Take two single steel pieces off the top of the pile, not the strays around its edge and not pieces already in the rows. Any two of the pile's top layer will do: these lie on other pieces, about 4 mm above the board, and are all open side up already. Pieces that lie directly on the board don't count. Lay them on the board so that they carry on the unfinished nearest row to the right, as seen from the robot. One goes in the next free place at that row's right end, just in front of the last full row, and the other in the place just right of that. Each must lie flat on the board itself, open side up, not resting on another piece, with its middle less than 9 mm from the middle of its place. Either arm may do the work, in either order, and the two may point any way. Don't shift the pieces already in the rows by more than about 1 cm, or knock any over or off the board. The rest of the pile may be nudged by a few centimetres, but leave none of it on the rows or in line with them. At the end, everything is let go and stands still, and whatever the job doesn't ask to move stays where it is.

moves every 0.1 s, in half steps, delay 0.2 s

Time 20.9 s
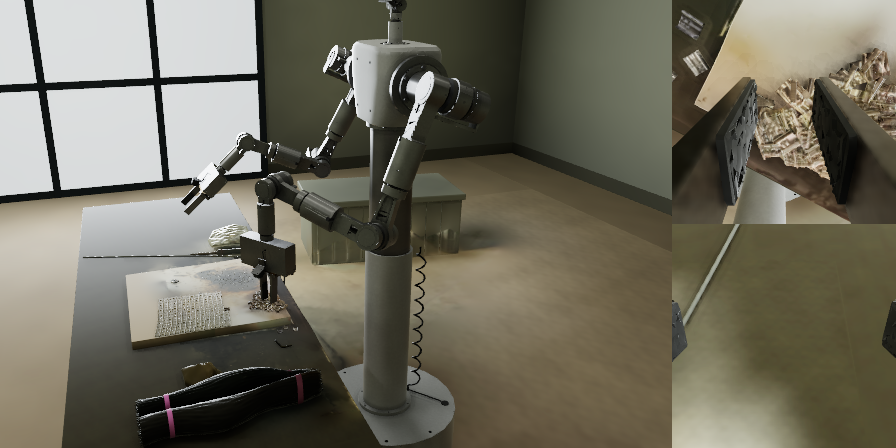C521 R364694813430569479469497595094e488667856 L455713663500600500416500555026e524655637 E500545

L506520508500468500500
L504516508500480500500
L502510507500490500500
L501506504
L499504502
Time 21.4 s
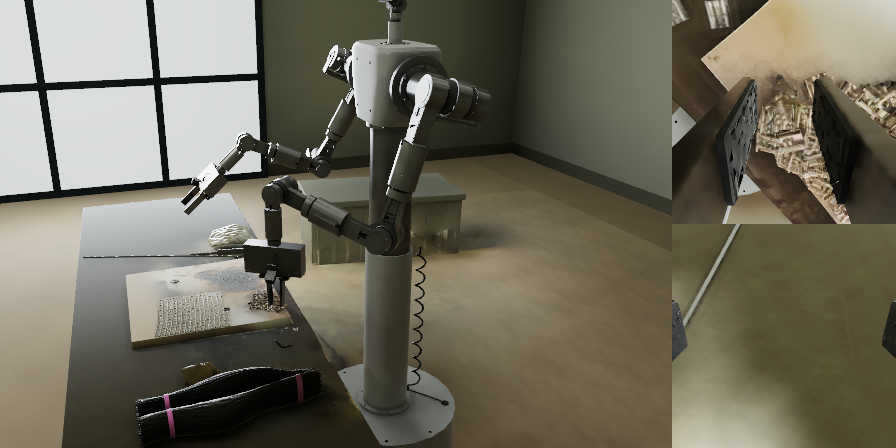C521 R364694813430569479469497595094e488667856 L458717664500600500403500526026e529660644 E500545

L500504500
hold
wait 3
L503506505
L503514509
L504512508
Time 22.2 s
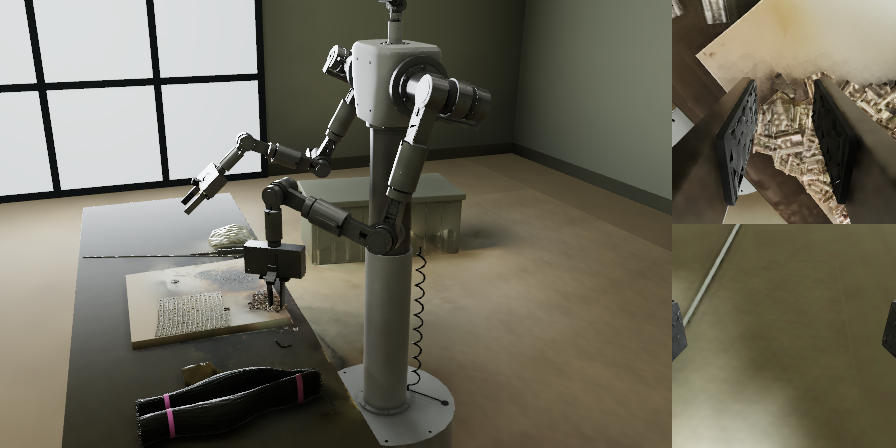C521 R364694813430569479469497595094e488667856 L458718665500600500403500525026e530660645 E500545

L503508505
L501506503
L501504503
hold
hold
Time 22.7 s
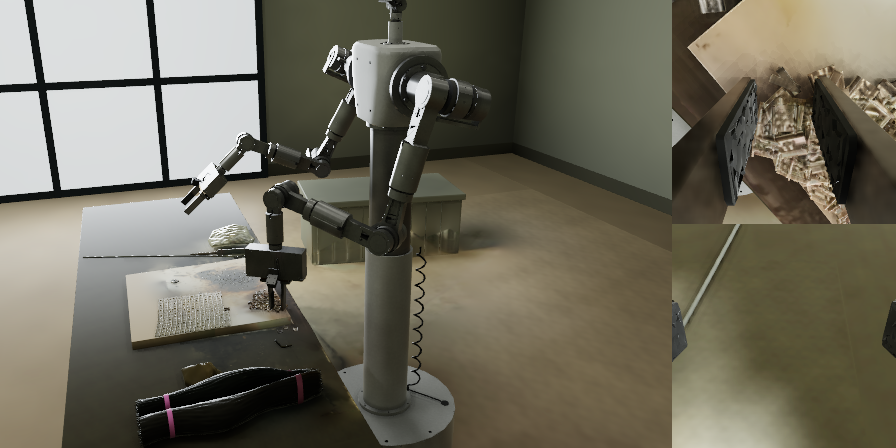C521 R364694813430569479469497595094e488667856 L459721666500600500403500525026e531661646 E500545

hold
hold
L500500500500500500482
L500500500500500500482
L500500500500500500495
hold
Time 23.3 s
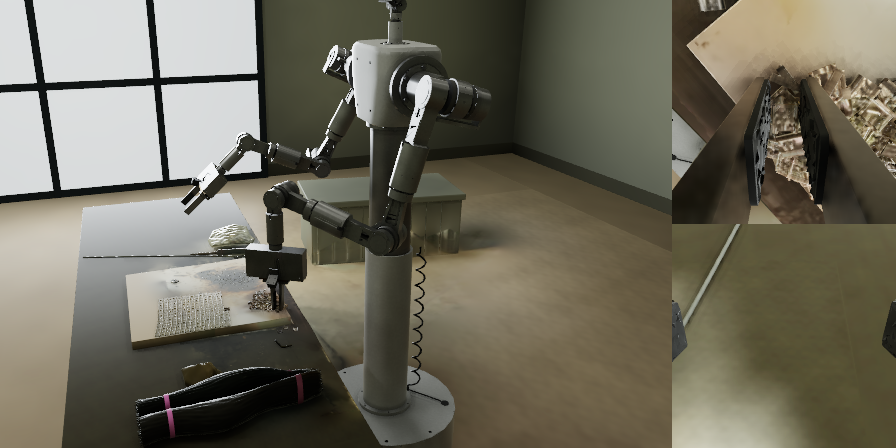C521 R364694813430569479469497595094e488667856 L459721666500600500403500525012e531661646 E500545

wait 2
L496490499
L494482500
L475478500500502500500
L458476501500504500500
L437476501500518500500
L422480500500530500500
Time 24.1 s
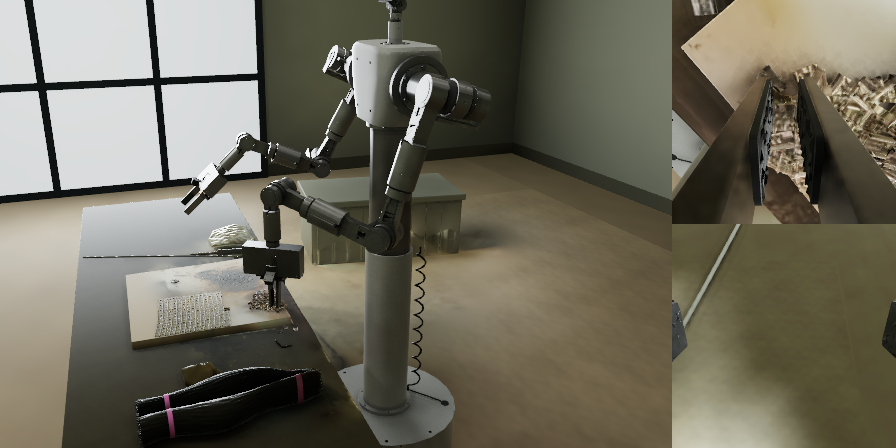C521 R364694813430569479469497595094e488667856 L457719666500600500403500525011e528660646 E500545

L410482501500542500500
L399484501499552502500
L407488502499556502500
L420492502500560500500
L432494502500560500500
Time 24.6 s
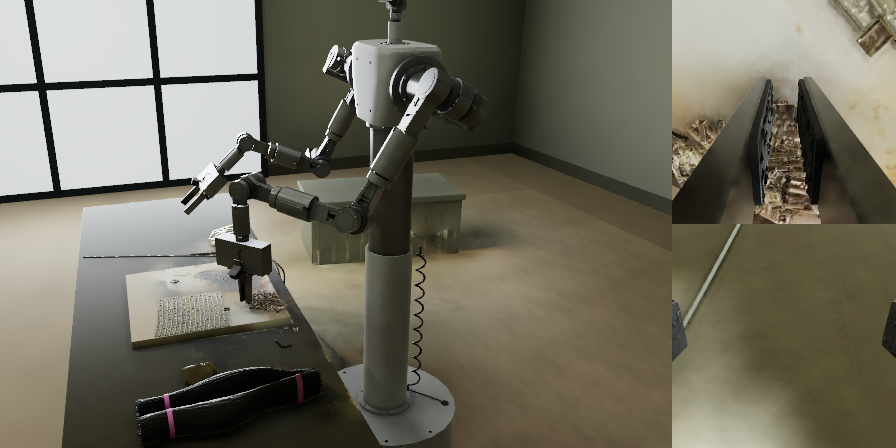C521 R364694813430569479469497595094e488667856 L435714666501600500419501559011e508645645 E500545

L444496503501558503500
L464508507502552501500
L482514509500544500500
L493514508500532500500
L500514506500520500500
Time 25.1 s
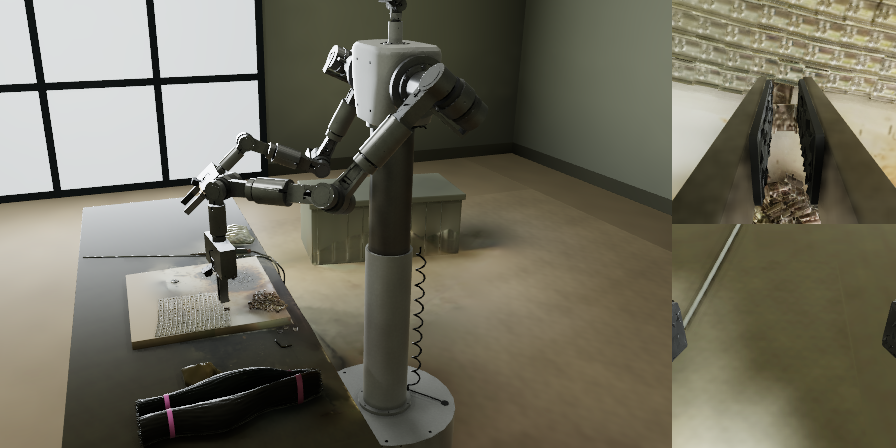C521 R364694813430569479469497595094e488667856 L421715667501600500458500591011e495631646 E500545

L500510506500510500500
L499508504e495494494
L499504502e497494491
hold
hold
